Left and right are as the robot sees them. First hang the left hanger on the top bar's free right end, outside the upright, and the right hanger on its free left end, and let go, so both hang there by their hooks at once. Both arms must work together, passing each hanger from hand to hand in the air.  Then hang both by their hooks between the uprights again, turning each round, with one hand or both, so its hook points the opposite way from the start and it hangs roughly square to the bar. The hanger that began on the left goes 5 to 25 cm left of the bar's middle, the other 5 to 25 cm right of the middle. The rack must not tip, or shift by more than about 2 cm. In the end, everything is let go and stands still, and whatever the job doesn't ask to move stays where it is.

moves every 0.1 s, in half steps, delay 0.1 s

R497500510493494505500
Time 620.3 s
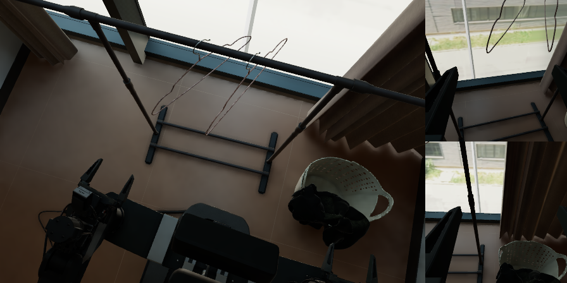C576 R585696230529509595596495472092 L436694281545509589589497455093

R493496517486488509500
R487498534478480514500
R482498545472478517500
R474504556465478515494
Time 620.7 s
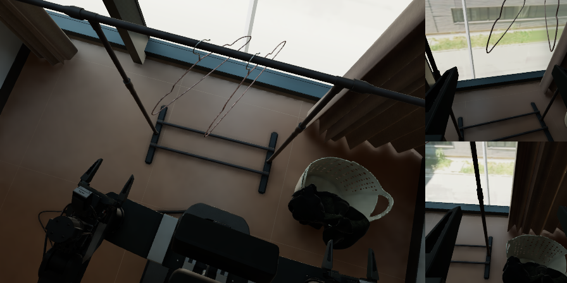C576 R583695234519519596598499480092 L436694281545509589589497455093

R467506561464480513494
R463508562468488512494
R444510563469484509500
R431510563472484506500
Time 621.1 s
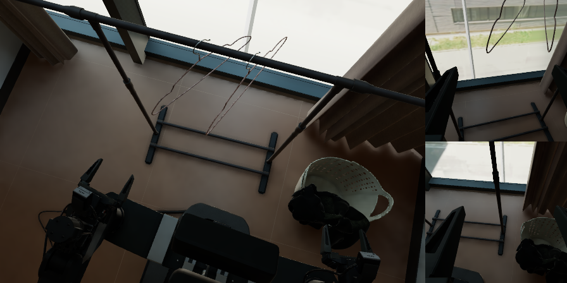C576 R578695244508538592599506489086 L436694281545509589589497455093

R435508562475492503500
R436512553478498499500
R436510551482500498500
R432512548483500495494
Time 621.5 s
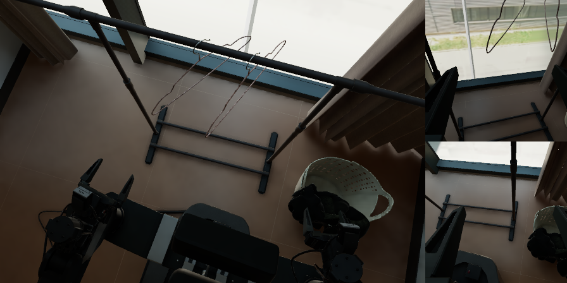C576 R567696254504550587599508491085 L436694281545509589589497455093

R434512547485504495494
R431514544487504494495
R430516542489506493500
R431516540491506493500
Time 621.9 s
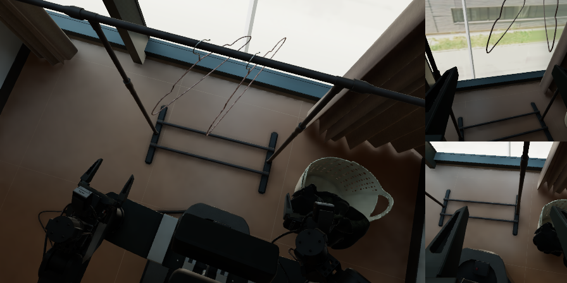C576 R555697263507556583599507487079 L436694281545509589589497455093

R431518540491506493500
R431520540494508494500
R431520540495510493500
R431522540495510491495
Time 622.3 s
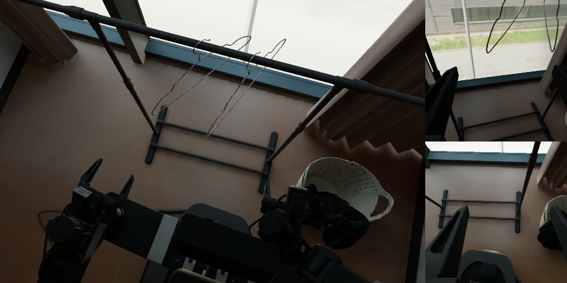C576 R543699270514559580598505480078 L436694281545509589589497455093

R431524540497510491495
R431524540499510492495
R433526537499508492500
R433526537500508494500
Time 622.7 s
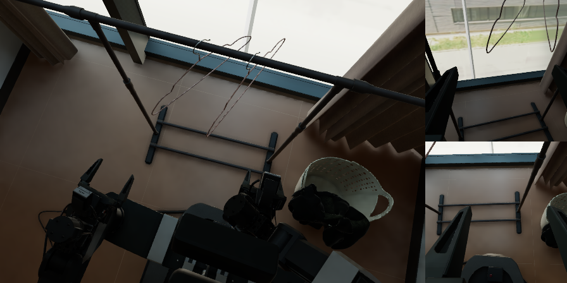C576 R531701278522559578596501472073 L436694281545509589589497455093

R433528537500510494500
R433528537502510493500
R431530538502508493500
R433532537502508495495
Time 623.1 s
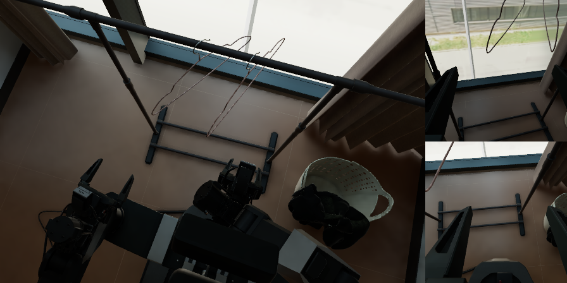C576 R521704284528557577594499466072 L436694281545509589589497455093

R435532538504508494495
R436534540506508494495
R437536542507508495500
R441540543505506496500
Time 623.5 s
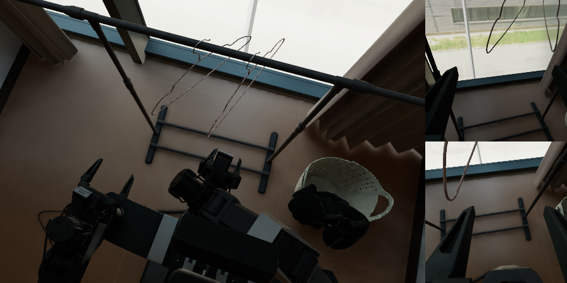C576 R508708293535553577592499460067 L436694281545509589589497455093

R450540539505506496500
R467530527505504496500
R474528522503504497500
R480524520503504497500
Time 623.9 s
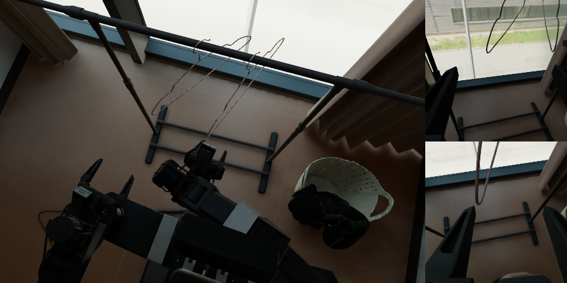C576 R500713299537551578590499457066 L436694281545509589589497455093

R480520522506504500500
R485522516
R491518512
R493512509504502499500
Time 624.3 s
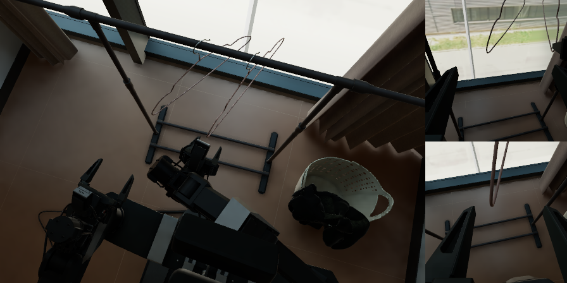C576 R496717303539549578589500455066 L436694281545509589589497455093

R493512511
R493512511504504499500
R493514511
R493514511
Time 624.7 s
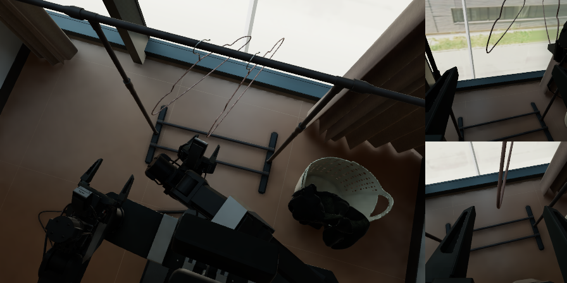C576 R495718304540547578589501454066 L436694281545509589589497455093

R496512506
R501506502
hold
hold
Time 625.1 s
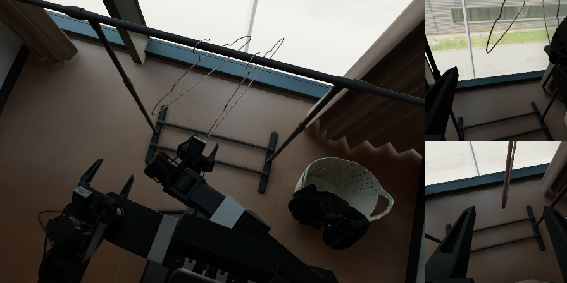C576 R494719305541547578589501453066 L436694281545509589589497455093

hold
R504504505500498500494
R506506511500496500494
R515510518498496501494
R517510524499494503500
R522516532499496503494
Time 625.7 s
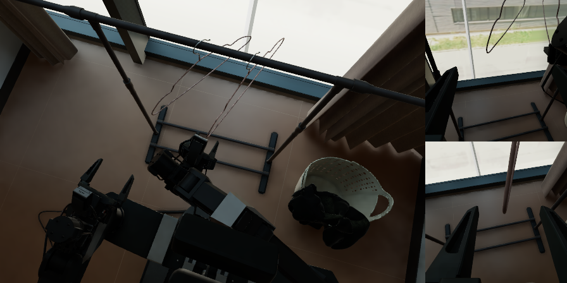C576 R496722308539547579590500456059 L436694281545509589589497455093

R524520538499498503495
R523524541498498501494
R522524539
R513516523
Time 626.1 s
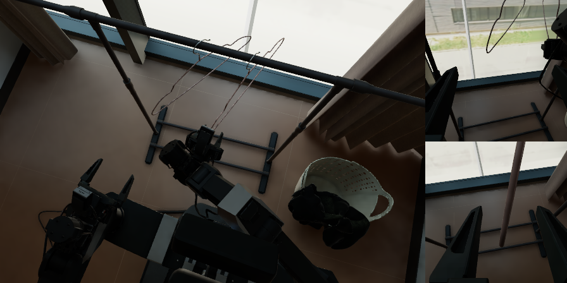C576 R500725316537547580591500458052 L436694281545509589589497455093

R515514512500500500486
R518516504500500500486
R522512496498500501479
R523502494500500500485
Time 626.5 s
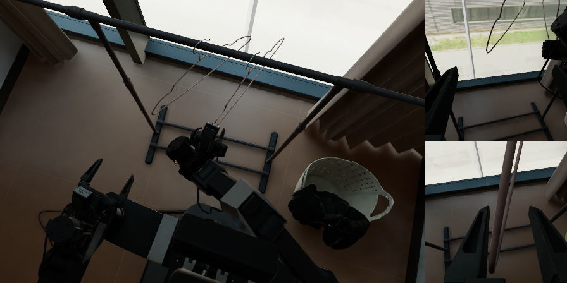C576 R503728318537548580591500458036 L436694281545509589589497455093

R516494492500500500492
R512494491
R512496491
R514498491
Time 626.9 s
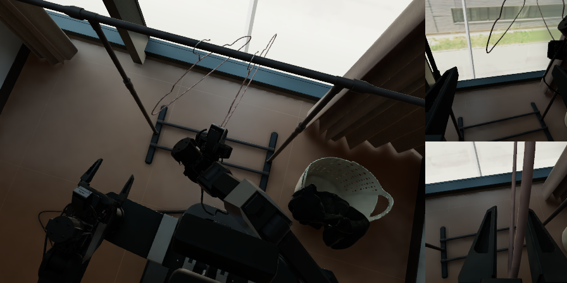C576 R507728317538548580591500458025 L436694281545509589589497455093

R514498491
R509496495
R504498499501498502476
R500498500501498502476
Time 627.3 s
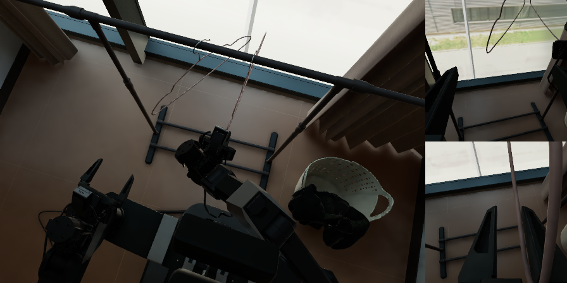C576 R509728315538548579590500457025 L436694281545509589589497455093

R500500500500500500489
hold
hold
hold
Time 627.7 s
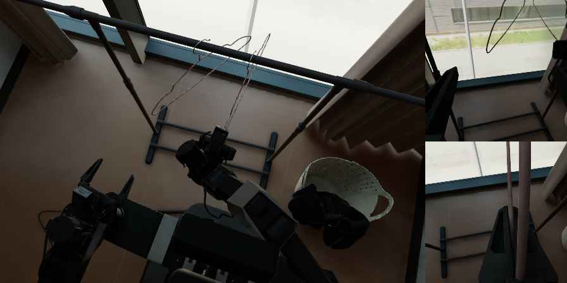C576 R509728315537548580591500458005 L436694281545509589589497455093

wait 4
R500490500
R497482499
R496470495
R492458490
R487452481
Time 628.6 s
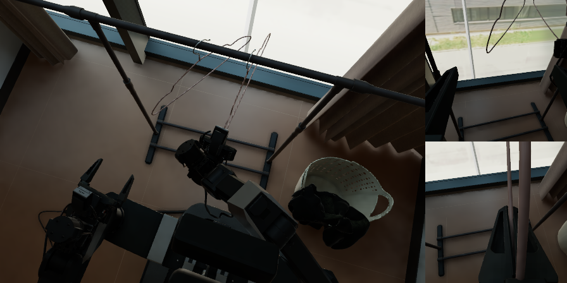C576 R509726314538549579591498458005 L436694281545509589589497455093

R484448474
R480458463
R477468455
R475490449
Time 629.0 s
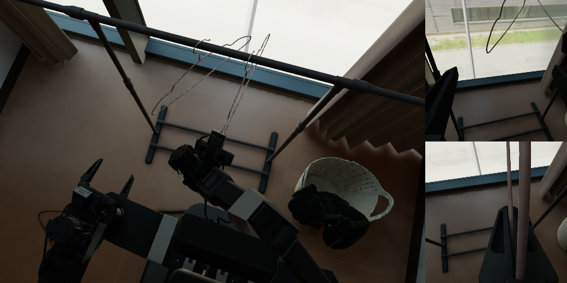C576 R506719308537549579591499458005 L436694281545509589589497455093

R476508445500496500497
R488520443492490496497
R501524438487484494497
R517516441482478496497 L509500501495506508500
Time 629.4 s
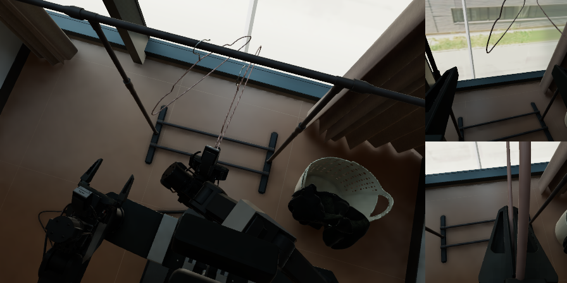C576 R503721298534551579592497462005 L436694281545509589589497455093

R528508443478474497497 L518502502490510514500
R536498453478472499497 L528504507483516523494
R539494460479472501497 L529508511478518527494
R540492470480472503497 L533508514476522528494
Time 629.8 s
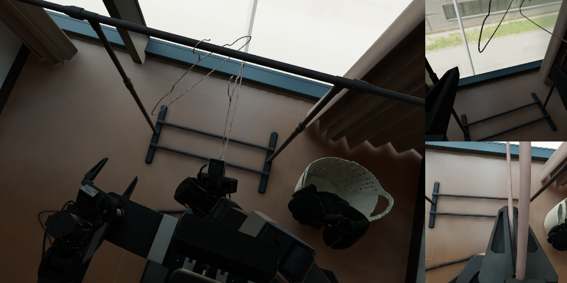C576 R507726287521563575598489482005 L441693280552516584584505447089

R543490478480472503497 L533510516476524528500
R543488484481472505497 L528512520477524525495
R543486489483470506497 L526512520477526523500
R542484491486468509497 L528514518478532521495
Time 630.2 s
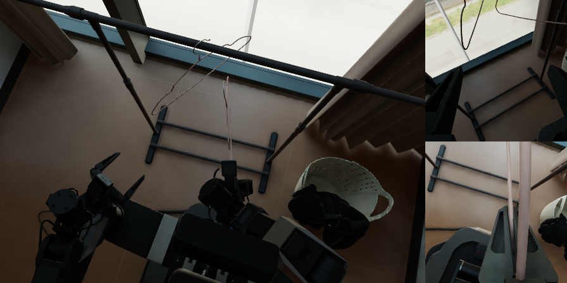C576 R514726282504575566599488507005 L447693283561534572572514432083

R544484493488468509497 L525516521477532519500
R545482494490468508497 L512518532476522515500
R545482496493468509497 L520518525477532513500
R544482499495468510497 L516518526479532512494
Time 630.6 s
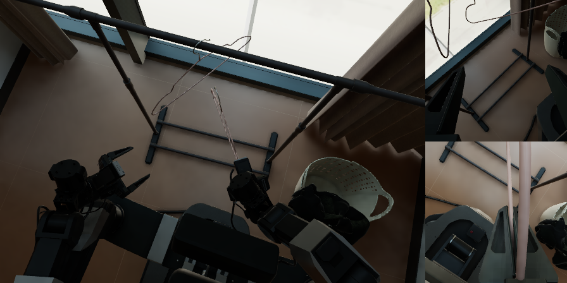C576 R521725280485582556594494533005 L452695285571548552551517416080

R546484498498468511497 L514520527478534510494
R546484498500466513497 L515520529479534507494
R546484498502468512497 L513522529479534506500
R544486499505468513497 L514524527480536503495
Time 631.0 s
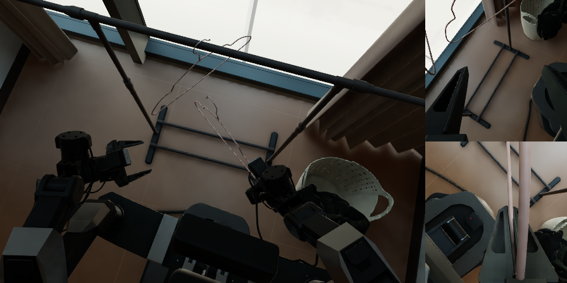C576 R529723278465582546582502557005 L455696289577556530526515405072

R544488497507468512497 L515524529480534503500
R545490494507470514497 L513526529480534503495
R542492493508470516497 L514526527481538500500
R543494491509470518497 L514528527481538500495
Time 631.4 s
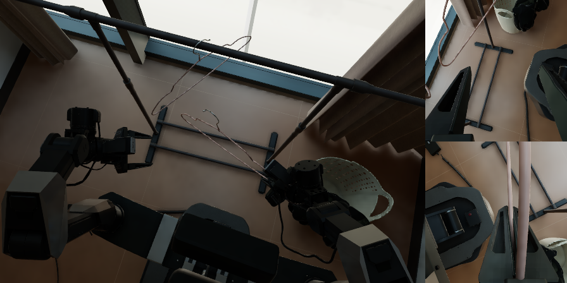C576 R536721277447575539564506576005 L458699293580559506500510401067

R543496489511472517497 L516530526481536500500
R541500489511474519497 L514528521483530500500
R534502488511478517497 L510526516485522499500
R525504493505488513497 L506520511487514498500
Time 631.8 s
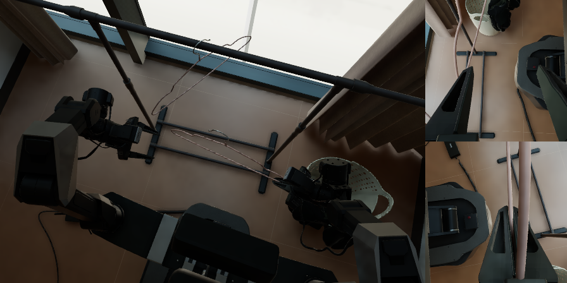C576 R543720274430564532545505589005 L460702296579559484477505403063

R519502495506490511497 L505514507491506499500
R517500494509488512497 L501512504492502501500
R518500496509490512497 L500510500
R516502496506492511497 L501508502
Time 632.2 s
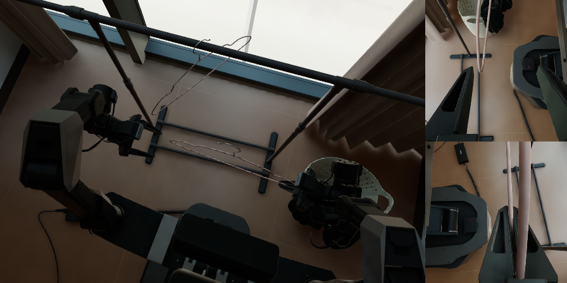C576 R547720272423557528536503593005 L460703297579558479473502404063

R514500497507492512497 L501508502
R514500497509492512497 L500506500
R512500498505494509497
R506502498
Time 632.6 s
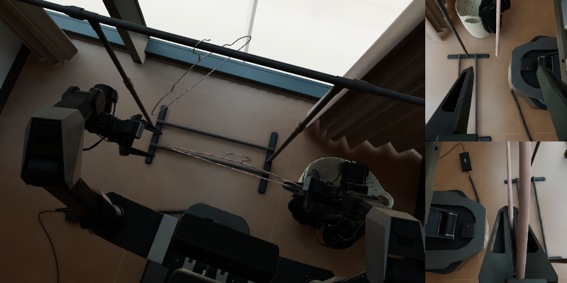C576 R550720271417550526530500595005 L460704297579558478473500404063

hold
hold
hold
hold
hold
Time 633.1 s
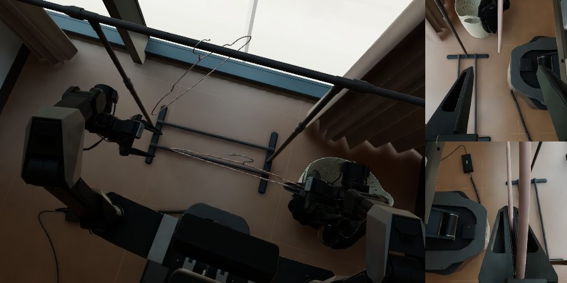C576 R550720271416549525529501596005 L460704297579558478473500404063

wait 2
L515510499500500500491
L529518498500502500491
L544526493501504497488
L552530492501504496492
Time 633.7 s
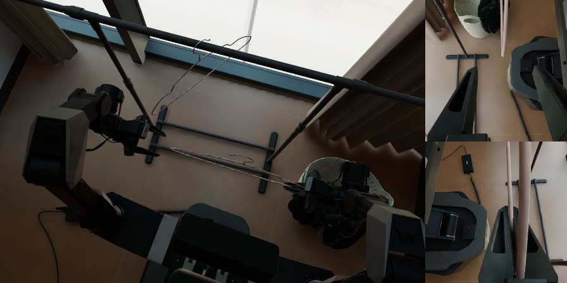C576 R550720271416548525529501596005 L464706298578558477473499404053

L551532488499504498489
L542528487499504498493
L529522487
L522518490500500500494
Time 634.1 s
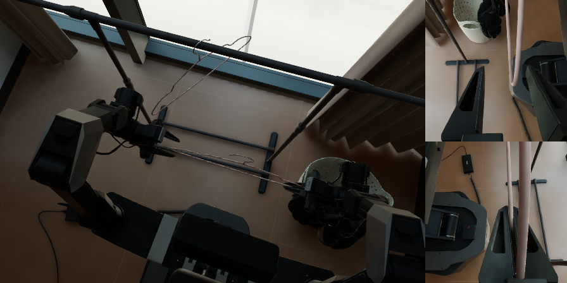C576 R550720271416548525529501596005 L473712296579556476471500404041

L520516491500500500494
L518512491
L514512493
L511510496
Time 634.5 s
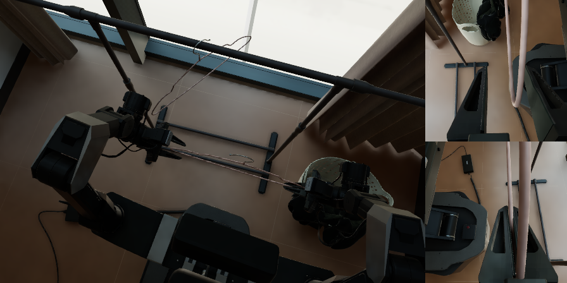C576 R550720271416548525529501596005 L477714295579556476471500404036

L509510497
L511508496
L511510496
L509508495
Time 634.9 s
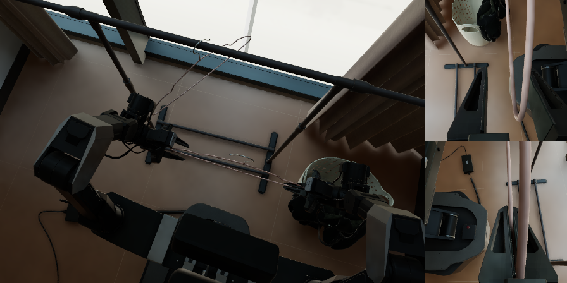C576 R550720271416548525529501596005 L480716294579556476471500404036

L505506496500500500464
L502502499500500500464
L500502500500500500479
hold
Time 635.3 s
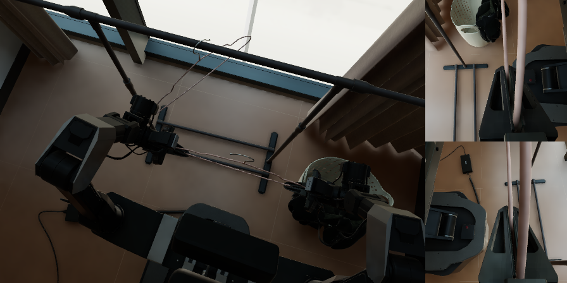C576 R550720272416548526530500596005 L481716293579555475471500404005

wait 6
R500498500500500500532
R500500500500500500532
R500502500500500500523
R501502502500500500505
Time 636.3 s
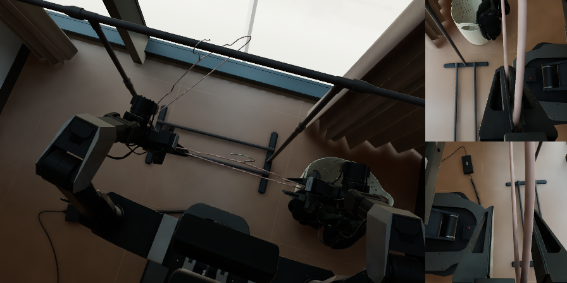C576 R550720271416548526529501596033 L480717294579557476471500404005

hold
hold
hold
R514494497500500500527
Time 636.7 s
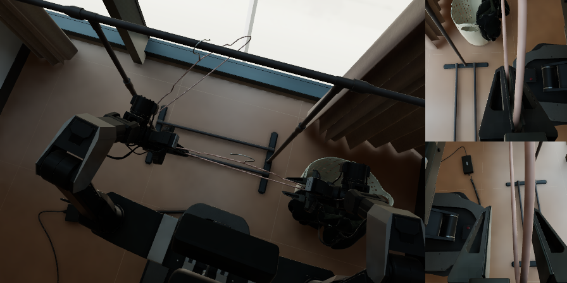C576 R550720271416548525529501596035 L480717293579556476471500404005

R525486493500500500527
R540478492500504500516 L485510499498494505496
R547472489 L470520498495490508496
R552468490 L451532499492484513496
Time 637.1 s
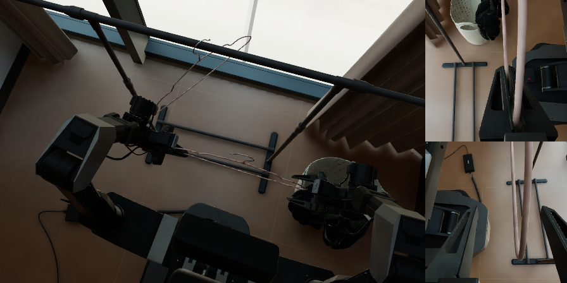C576 R555718269416548525528500596061 L479718293579557476472498404005

R553468489 L442540498492482518496
R546472492 L437544497490480520496
R538478495 L437546495490478520496
R523488498 L437546497491478522496
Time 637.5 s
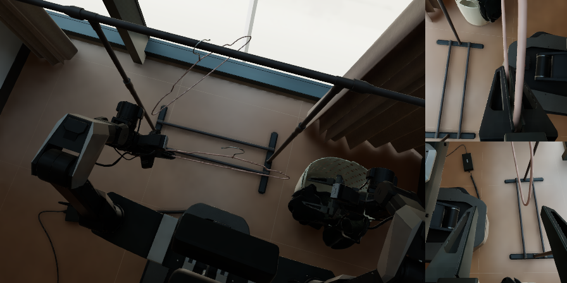C576 R564712267416548526529499596062 L468725293574565483485491402005

R511496500 L437548497490478525496
L436546500492478524496
L435544498492476524496
L435542498490476525496
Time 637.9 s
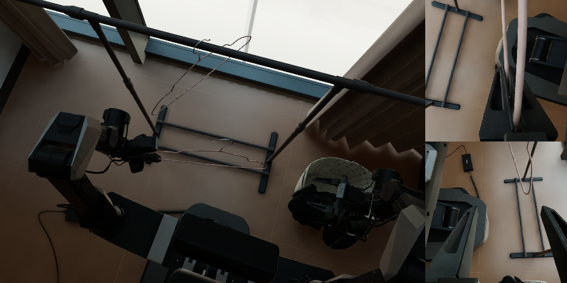C576 R566710267416548526530500595062 L456734293564576489502484401005

L435542498490476525496
L432540501490474525496
L432538499490474525496
L432536499492472524496
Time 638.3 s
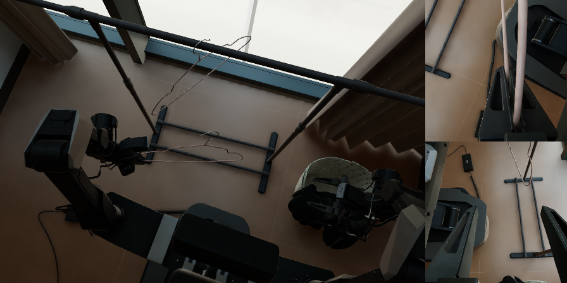C576 R566710267416548526530500595062 L444741292553584493519481404005

L430534500492472524496
L428530501492472524496
L429528502494470524496
L429524502495468521496
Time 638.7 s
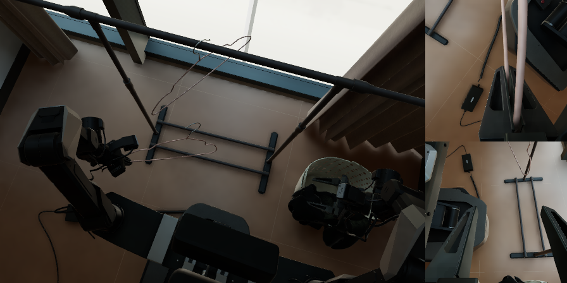C576 R566710267416548527530500595062 L429748293537593498542482411005

L426522501495468521496
L425518504495468521496
L425516504496468518496
L424514506500466517496
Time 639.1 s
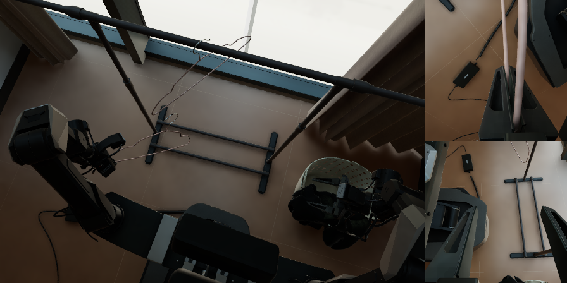C576 R566710267416548527530500595062 L415752293523597501562486423005

L421512512502464516496
L424510513504466516496
L422508513505466513496
L423506517506468511496
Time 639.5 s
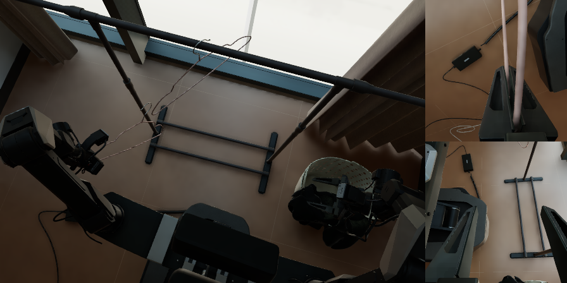C576 R566710267416548527530500595062 L400754295512599507579494439005

L423502522509468512496
L426500531513470508496
L428498535517472505496
L433494545520476501496
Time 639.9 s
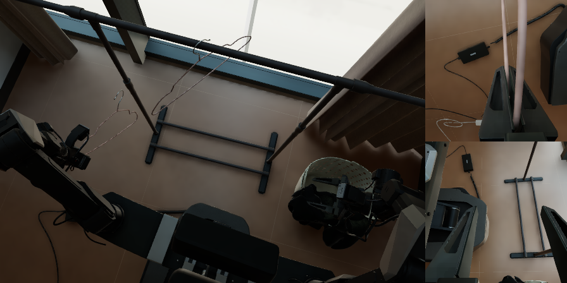C576 R566710267416548527530500595062 L387754300505599516590502457005

L440492552522478501496
L450488561525484497496
L455486563524488496496
L462484567526490495496
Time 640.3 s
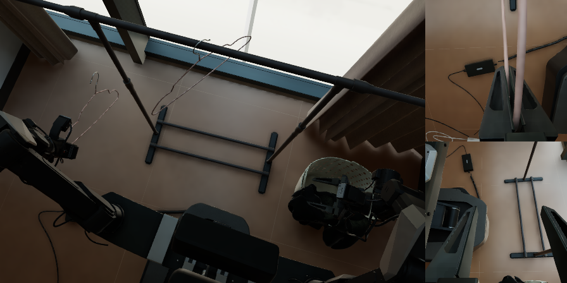C576 R566710267416548527530500595062 L378753308504596529595506469005

L466484570526492495496
L472482570527496492496
L475480571526498490496
L475480573526500490496
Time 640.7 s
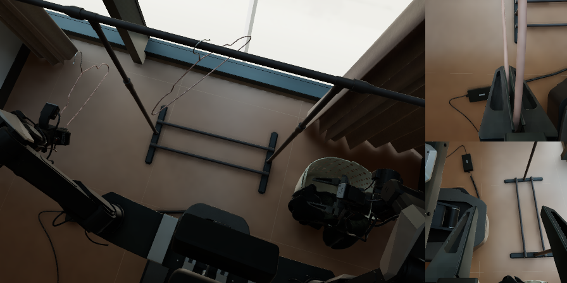C576 R566710267416548527530500595062 L372748324508587548597505475005

L475480573527500492496
L478480574526500490496
L482482573526502490496
L482480574528506490496
